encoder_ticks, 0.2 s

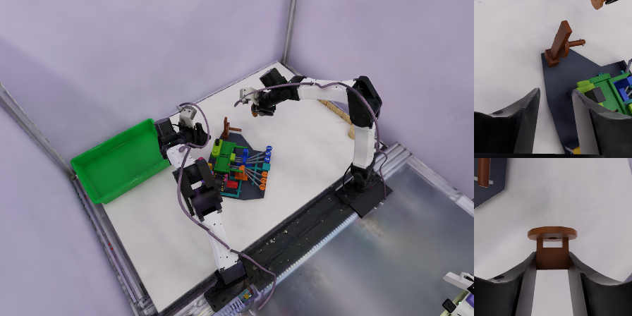R joints 16 107 84 -27 -2 -43, 471 -183 125, 59 23 -78, 73 -56 39, 36. L joints -9 123 92 -5 58 18, 496 85 135, 28 -91 -31, -90 -36 25, 43. Camera -167 411 1055, 45 -33 -83, -60 -80 0
2231,3267,3006,1742,2021,1563,36,1943,3453,3092,1994,2713,2249,43

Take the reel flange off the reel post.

2245,3347,3113,1576,2128,1445,0,1943,3453,3092,1994,2713,2249,44
